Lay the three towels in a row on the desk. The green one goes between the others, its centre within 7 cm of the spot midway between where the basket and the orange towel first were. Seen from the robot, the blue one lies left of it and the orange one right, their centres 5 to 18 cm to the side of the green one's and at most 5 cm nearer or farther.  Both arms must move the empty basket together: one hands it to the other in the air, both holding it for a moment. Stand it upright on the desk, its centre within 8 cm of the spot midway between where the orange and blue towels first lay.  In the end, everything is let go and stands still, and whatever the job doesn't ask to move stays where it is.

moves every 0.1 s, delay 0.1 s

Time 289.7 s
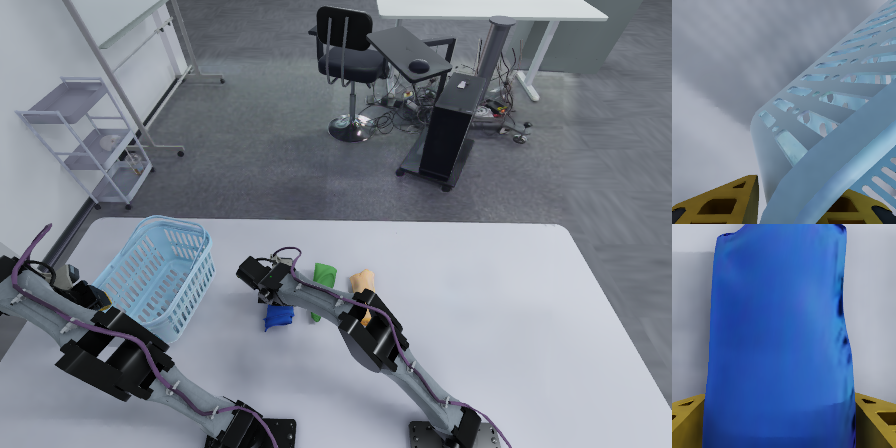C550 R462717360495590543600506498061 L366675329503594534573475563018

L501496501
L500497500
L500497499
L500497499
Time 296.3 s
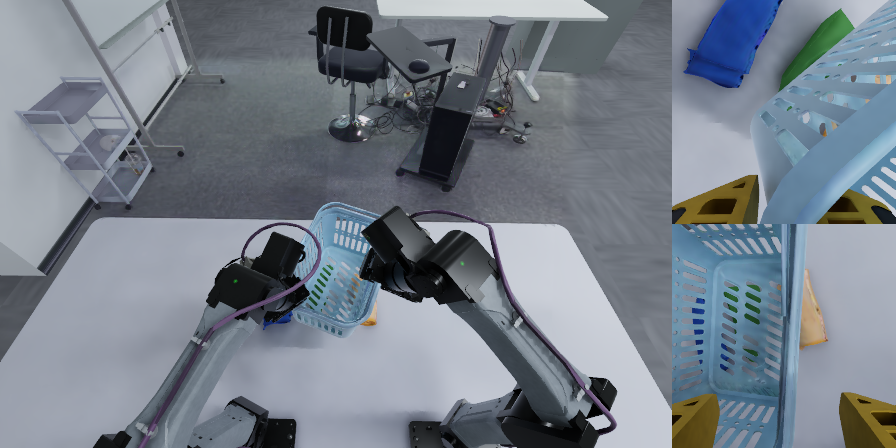C550 R526641331490586549592527472057 L476664330508591541581470550018

R499512504498501502500
R498524507497501503500
R496542513494502507500
R491550519493501512500
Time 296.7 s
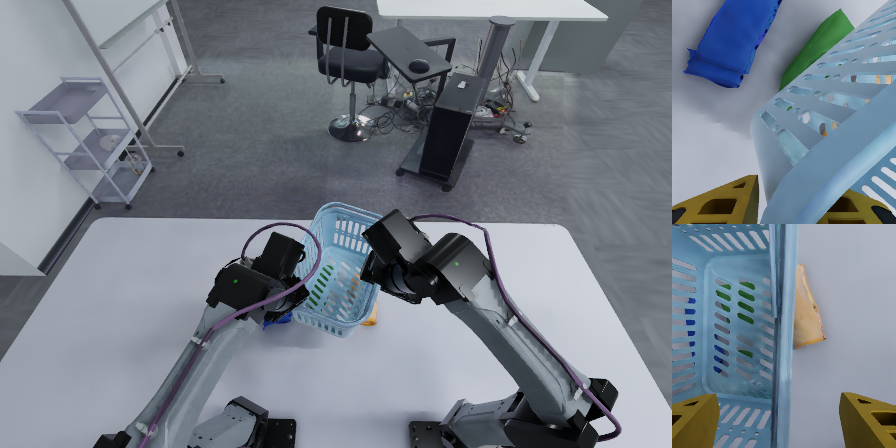C550 R527647332490588547591526469057 L476664330508591541581470550018

R486547523495500512500
R480538526499498511500
R478524523503497509500
R481518520503497506500
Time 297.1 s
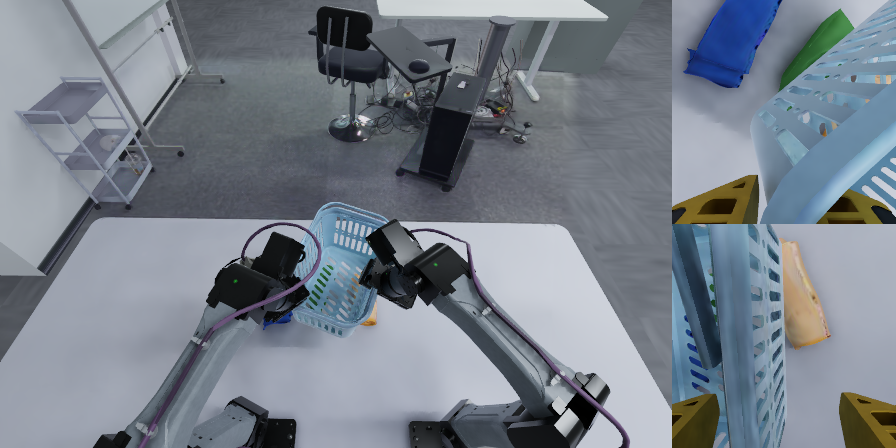C550 R526663337485591540588530464057 L476664330508591541581470550018

R487510515502498503500
R491506510
R494506507
R496507505
